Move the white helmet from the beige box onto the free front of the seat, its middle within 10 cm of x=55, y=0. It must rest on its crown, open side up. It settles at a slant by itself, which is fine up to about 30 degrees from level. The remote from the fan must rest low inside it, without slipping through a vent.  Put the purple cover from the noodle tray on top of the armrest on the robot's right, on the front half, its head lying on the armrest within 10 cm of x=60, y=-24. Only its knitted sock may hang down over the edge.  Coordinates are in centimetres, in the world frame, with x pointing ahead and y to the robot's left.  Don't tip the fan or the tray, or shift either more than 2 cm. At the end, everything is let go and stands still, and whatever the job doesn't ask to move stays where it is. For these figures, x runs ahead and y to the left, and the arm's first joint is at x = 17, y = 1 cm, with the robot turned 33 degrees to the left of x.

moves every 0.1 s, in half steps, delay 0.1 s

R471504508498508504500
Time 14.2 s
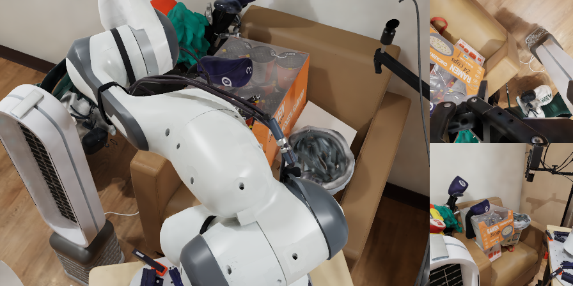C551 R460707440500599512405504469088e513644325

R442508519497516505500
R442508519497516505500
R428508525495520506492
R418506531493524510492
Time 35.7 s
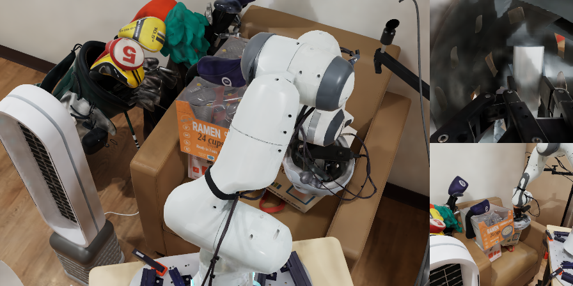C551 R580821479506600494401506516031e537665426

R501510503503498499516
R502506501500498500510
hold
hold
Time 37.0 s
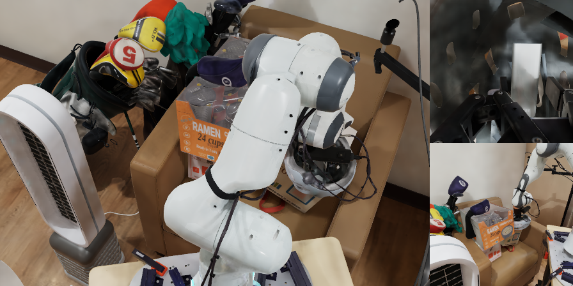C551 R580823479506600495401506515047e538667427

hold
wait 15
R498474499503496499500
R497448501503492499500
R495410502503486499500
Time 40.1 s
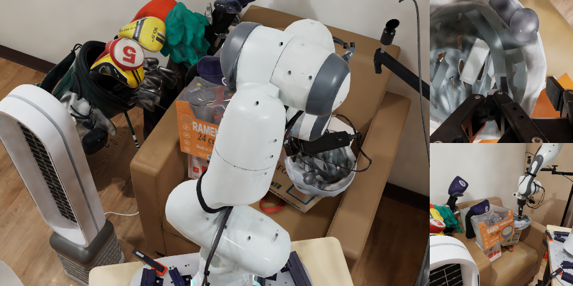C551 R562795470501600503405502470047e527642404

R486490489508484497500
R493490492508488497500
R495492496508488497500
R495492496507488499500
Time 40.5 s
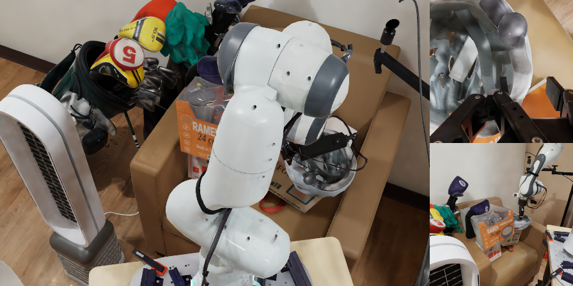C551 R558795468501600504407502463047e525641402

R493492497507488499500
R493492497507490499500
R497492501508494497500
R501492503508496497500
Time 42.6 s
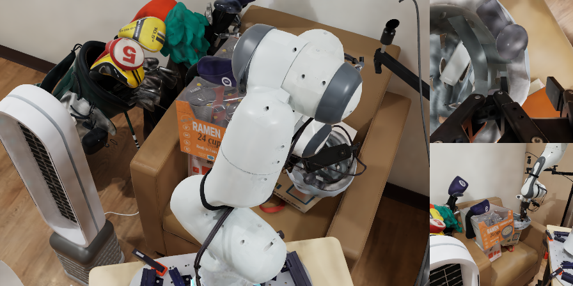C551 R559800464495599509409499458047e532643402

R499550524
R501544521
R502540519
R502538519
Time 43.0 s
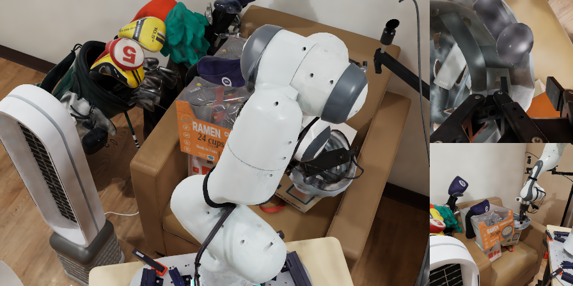C551 R558805466493599510409498458047e535647405

R503538517
R503540517
R501538516
R502532514
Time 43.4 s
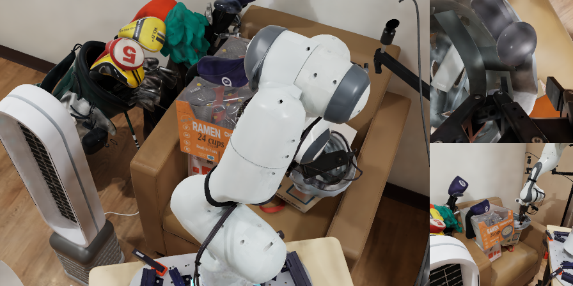C551 R558808466493599510409497459047e537648407

R505526513
R505522512
R505520512
R505520512
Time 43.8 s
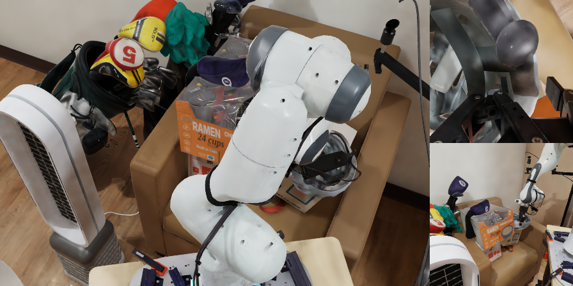C551 R558809467492599510409497458047e538650408

R505518509
R504516506497500501460
R503510504498500499460
R502504501500500500460
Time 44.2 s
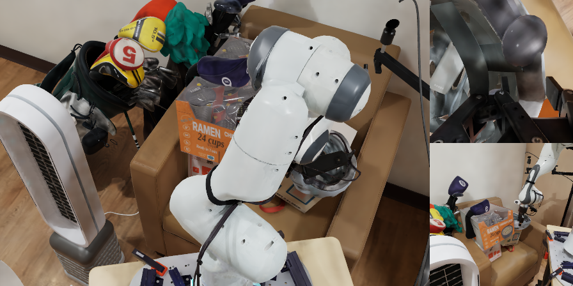C551 R558811468492599509409497458040e538651410

R500498500500500500465
R501494498500500500473
R501494498500500500473
R501494498500500500473
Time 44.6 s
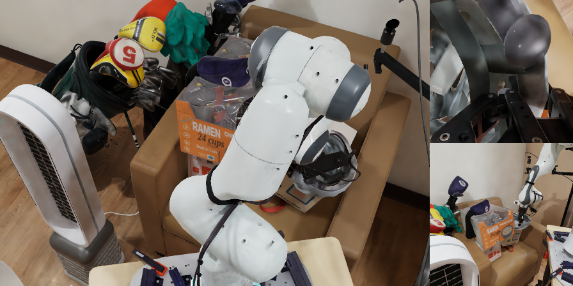C551 R558812468492599509409497458027e539652411

R501494498
R501494498
R501494498
R500494500
R500494500
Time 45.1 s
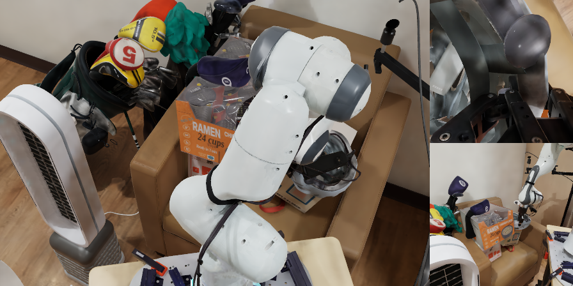C551 R559812468492599509409497458027e539652411

R498494499
R498494499
R497494501
R497494501
R497494501
R498494499
R498496499
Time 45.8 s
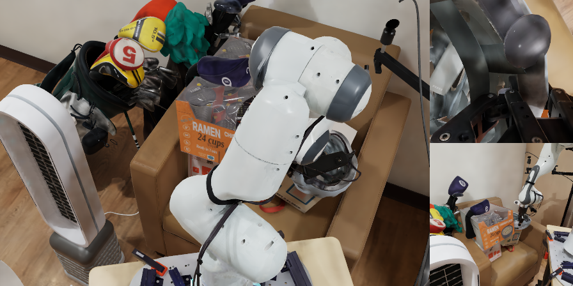C551 R559812468492599509409497458027e539652411

R499496497
R499498497
hold
hold
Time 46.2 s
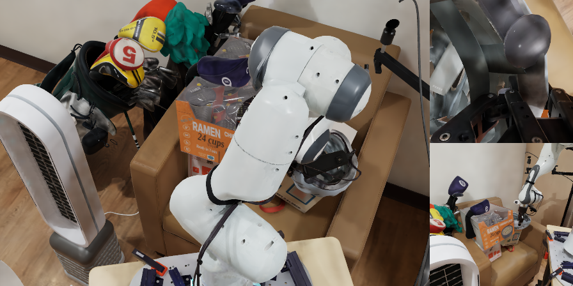C551 R559811468492599509409497458027e539652410

hold
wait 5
R493476488501502498490
R486452473
R470454452501508489490
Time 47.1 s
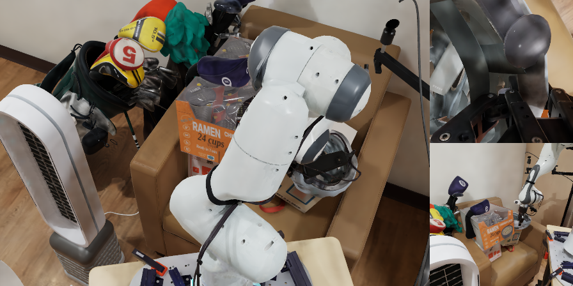C551 R558811467492599509409497458027e538651410

R457464433500514482490
R449478426502516479490
R440498426501516474490
R441512429501518474490
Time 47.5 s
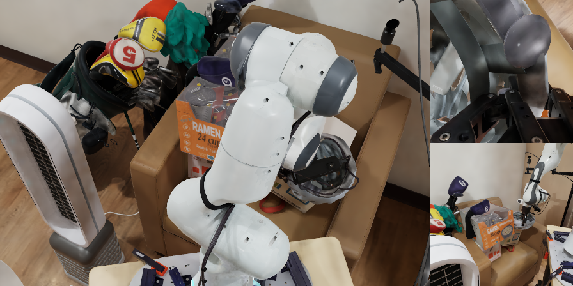C551 R553807458500600508407503464027e529645408

R445520431502518472490
R450536438501518471490
R461552443501520471490
R475566450499518470490
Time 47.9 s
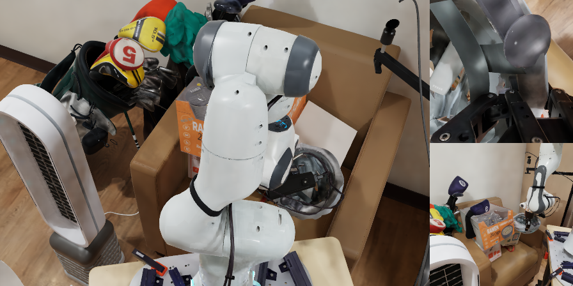C551 R541809447511599507405512473027e514646414

R492584465497516470490
R505596476496514471490
R511600487497512474490
R513608502497510479490
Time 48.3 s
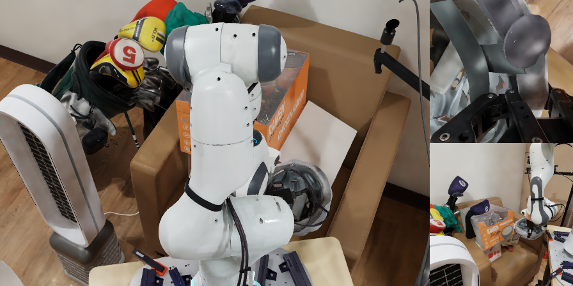C551 R534818440520598503404520481027e502655426

R516614512498510481490
R519610516498508481490
R519612520498508481490
R517614519498506481490
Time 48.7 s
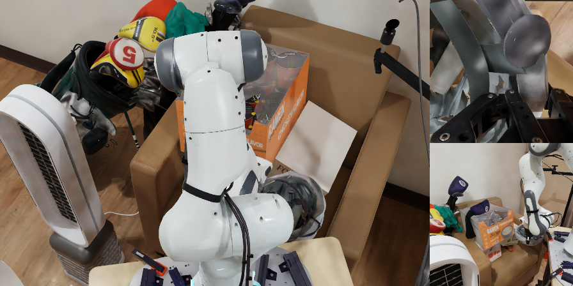C551 R532831440524597499404524485027e496669437

R515606519499506484490
R515608520499504484490
R516606521498504486490
R520592519498502486490
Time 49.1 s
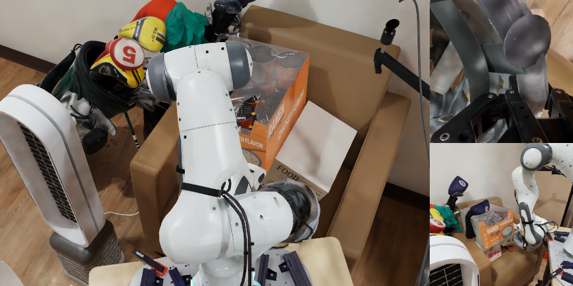C551 R530844442527596497404527488027e490683443

R520584519498500486490
R521574517497500488490
R523566513497500488490
R523558511499500488490
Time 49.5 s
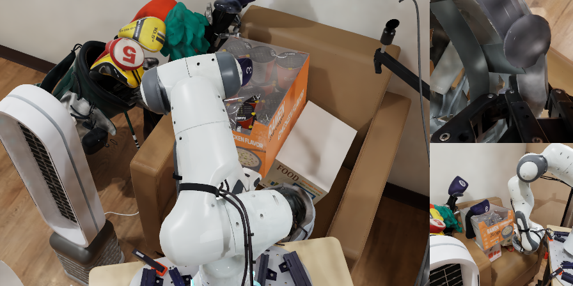C551 R528854445529596496405528489027e486693445

R528544507499500488490
R530538503499498488490
R531534500499498488490
R531534500501498489490
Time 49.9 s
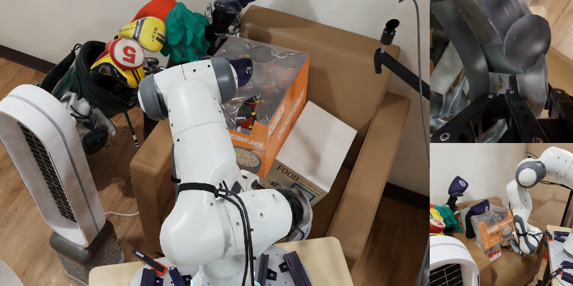C551 R528859447530595495405529488027e484698446

R532534498501500489490
R530534497501500489490
R530532497501500489490
R529526496500498491490
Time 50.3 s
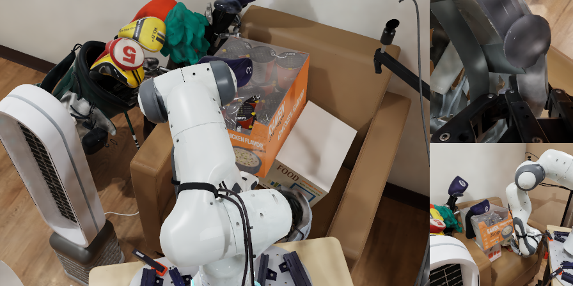C551 R528862447530595495405529489027e484701446

R529520494500498491490
R529516494500498491490
R528514493500498491490
R528514493500498491490
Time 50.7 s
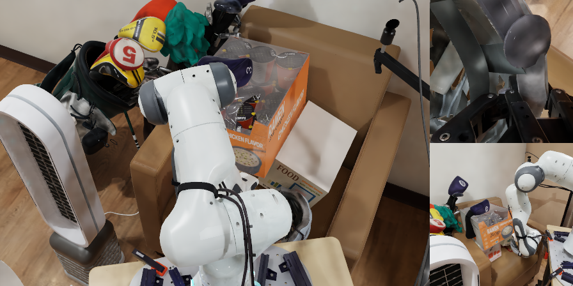C551 R528863448530595495405530489027e483703447

R527512495500498491490
R521510499499496493490
R513504502500496496490
R505500503
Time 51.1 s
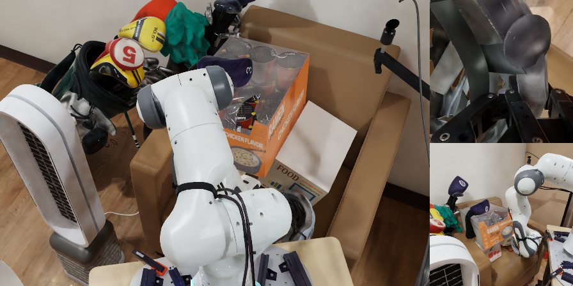C551 R531865446533594495406533489027e482705446

R501496503
R501496503
R501494503
R500496500
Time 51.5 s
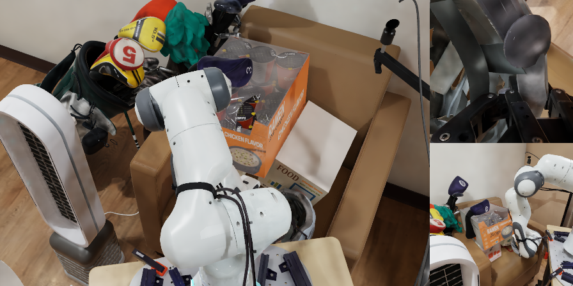C551 R532866447534594495407533488027e481706446

R498496499
R498496499
R498496499
R497496496500500500522
R497496496500500500522
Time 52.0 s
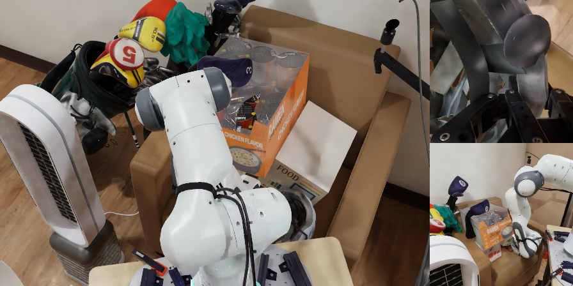C551 R532865447534594495407534488027e481706446

R497496496500500500522
R495498496499500502515
R495498496497500501506
R495500497
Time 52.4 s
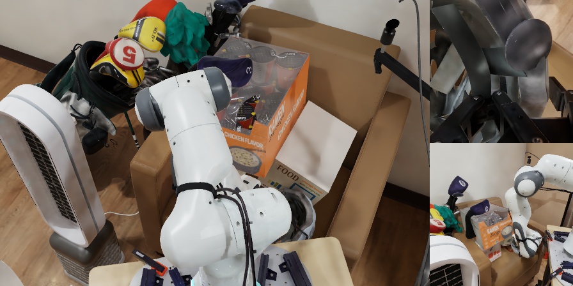C551 R532865447535594496407534488049e481706446

R495500497
R495502497
R495502496
R495502496
R496502498
R496502498
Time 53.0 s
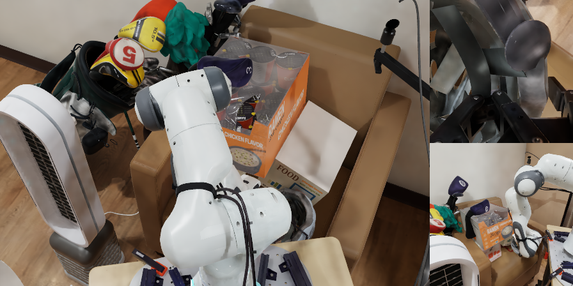C551 R532865447535594495407534488049e481706446

R488476503
R479450503
R469420505
R462398504
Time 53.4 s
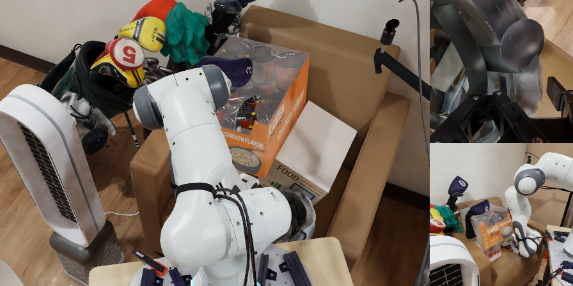C551 R530862447534594495407533487049e479703445

R456378508497498501500
R452366508496496503500
R443356512492494507505
R436348513489490508505
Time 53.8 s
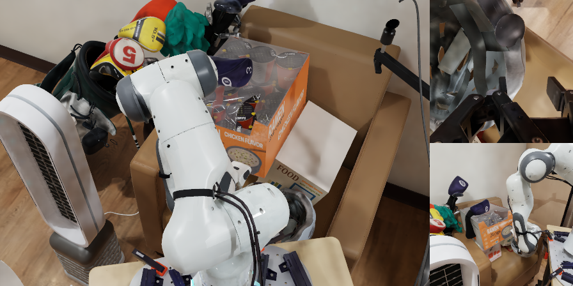C551 R523848449533594494407532485050e473687439

R431344518486488511509
R426342520488486512500
R423344521488484512507
R424346519486482511500
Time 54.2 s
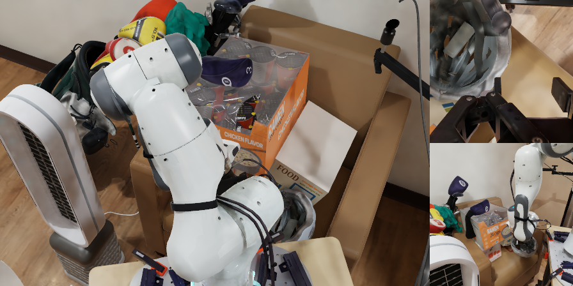C551 R512827452530595489406527477060e466666423

R431346522486482511507
R437346529488482512500
R446346538488482512507
R451346545490482511500
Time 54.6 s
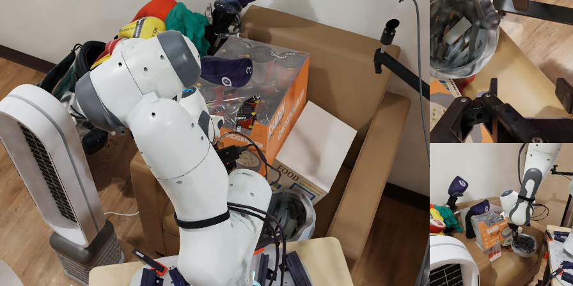C551 R501806455526595483409519463067e468649404

R459346558490480511507
R464344569493478510500
R474342581493474510507
R481340589496474509500
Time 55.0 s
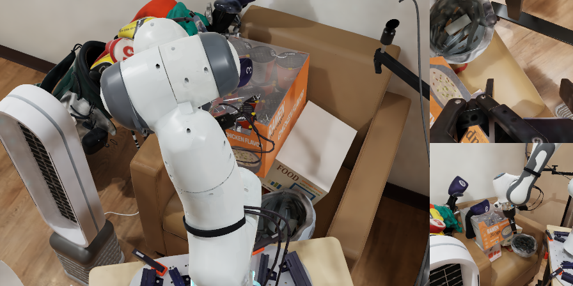C551 R494785459523595477414509449075e483637393

R493380574499482506506
R501382580500478504500
R511378588501472503500
R520366610504464502500
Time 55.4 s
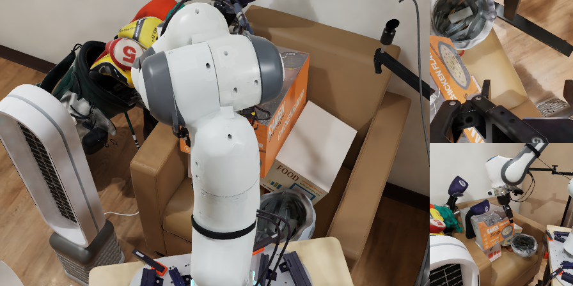C551 R491767466519595475421500439082e498634389

R524394596507472499500
R531392606509470500500
R545400618513464502505
R555396638517458502505
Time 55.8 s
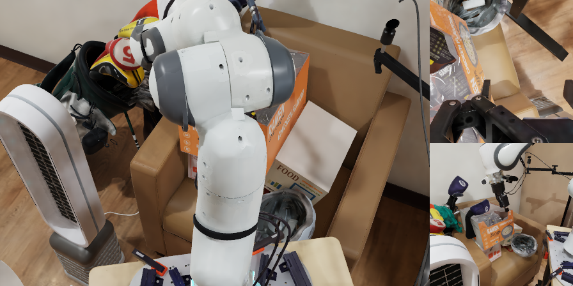C551 R491753477518596477432495426082e501633389

R551420616516470499505
R551438609519474498500
R550454607519476498500
R550460613522476500500
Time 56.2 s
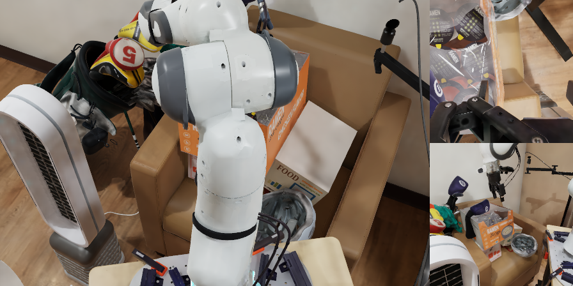C551 R496743489515598485447495415087e502633389

R558468624526476501500
R561474630530476503500
R561478625530476503500
R560482620528480502500
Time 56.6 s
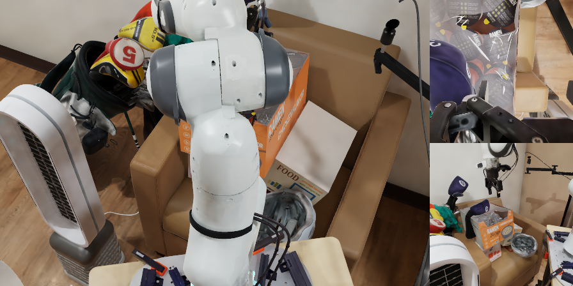C551 R501740501508600496459499409087e500634391

R553484610524482501500
R547486601522484500500
R542490592520488496500
R538490583518490495500
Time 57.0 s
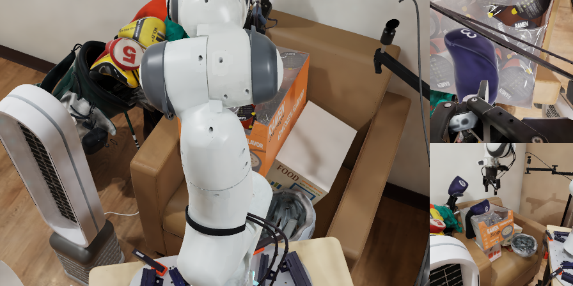C551 R507739510500600505468505405087e496635394

R530492570514494494500
R528492565512496493500
R528492562512498493500
R530490561512498493500
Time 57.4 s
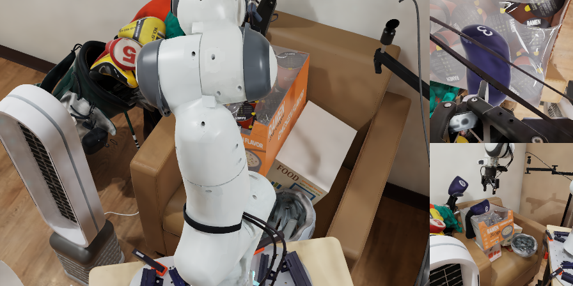C551 R509738515497600508472507404087e495636397

R530492561512498493500
R530492561512498493500
R529492559512498493500
R527494553511498492500
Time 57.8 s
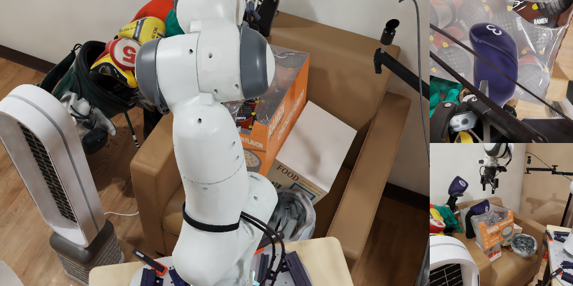C551 R510738518495599510474508404087e494637399

R523494549509500491500
R522494546509502491500
R519494543510502489500
R520494541510502489500
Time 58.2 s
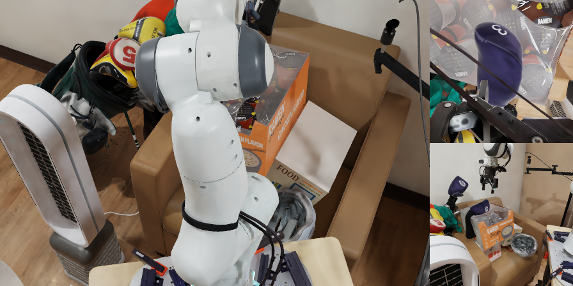C551 R511738519494599511475509404087e494638400

R520494541508502488500
R517498533504502491500
R513500524503502493500
R508502515
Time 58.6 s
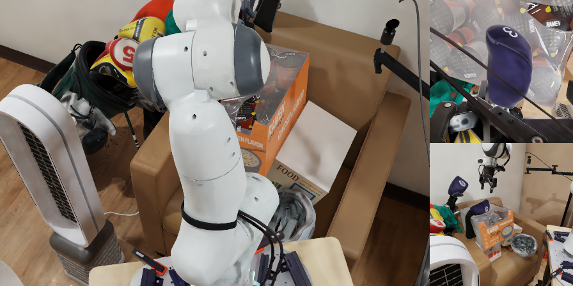C551 R513737523497599514475513404087e492638401

R504500506
hold
R497496496
R497496496
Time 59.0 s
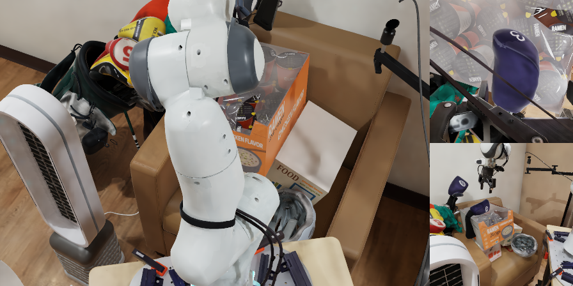C551 R514738525500599515475514404087e491639403

R496496494
R496496494
R496496494
R496496494
R496496494
R496498494
R496500494
R496502494
